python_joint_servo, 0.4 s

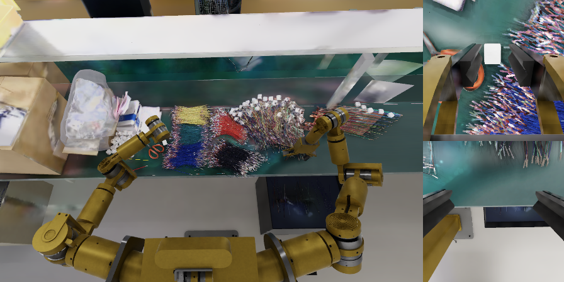R joints -47 40 86 -99 56 134 29, 438 -472 106, 2 -1 -100, -4 -100 1, 91. L joints 17 85 -27 -52 -46 96 -73, 606 256 42, 25 9 -96, 32 -95 0, 34. Camera -14 -48 1226, 46 2 -89, -1 -100 -2
right.servo_j([-0.827, 0.694, 1.494, -1.729, 0.981, 2.339, 0.503])
right.gripper.move(0.091)
left.servo_j([0.290, 1.477, -0.468, -0.912, -0.798, 1.667, -1.274])
left.gripper.move(0.034)

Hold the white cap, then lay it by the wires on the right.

right.servo_j([-0.829, 0.698, 1.493, -1.735, 0.981, 2.341, 0.510])
left.servo_j([0.296, 1.477, -0.468, -0.909, -0.795, 1.662, -1.273])
left.gripper.move(0.033)
